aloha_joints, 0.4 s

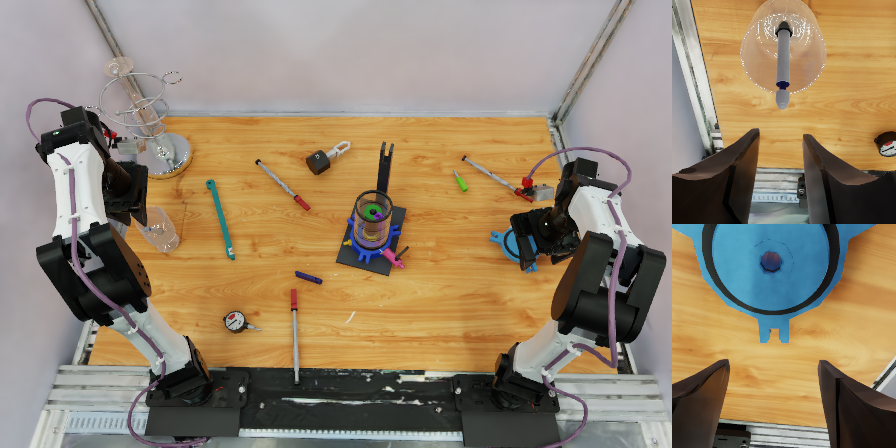R joints -20 94 65 -53 -4 -31, 266 -406 73, 13 3 -99, 19 -98 0, 66. L joints 25 101 96 -73 5 23, 307 444 174, 21 0 -98, 3 -100 0, 28. Camera -163 7 962, 50 3 -86, 2 -100 -2
[0.428, 1.759, 1.668, -1.276, 0.082, 0.402, 0.31, -0.348, 1.647, 1.134, -0.930, -0.072, -0.537, 0.70]

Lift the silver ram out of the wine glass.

[0.417, 1.768, 1.595, -1.175, 0.079, 0.393, 0.30, -0.348, 1.647, 1.134, -0.930, -0.072, -0.537, 0.70]
